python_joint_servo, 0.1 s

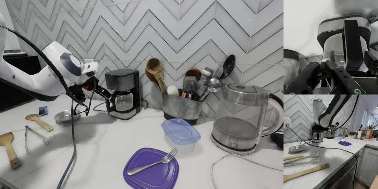R joints -11 13 19 -113 -51 157 64, 717 87 131, 61 -16 -77, 25 97 -1, 54. Camera 245 -421 405, 78 51 -36, 53 -85 -3
arm.servo_j([-0.190, 0.224, 0.339, -1.979, -0.899, 2.739, 1.111])
arm.gripper.move(0.054)

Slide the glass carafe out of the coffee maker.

arm.servo_j([-0.184, 0.258, 0.330, -1.948, -0.915, 2.762, 1.119])
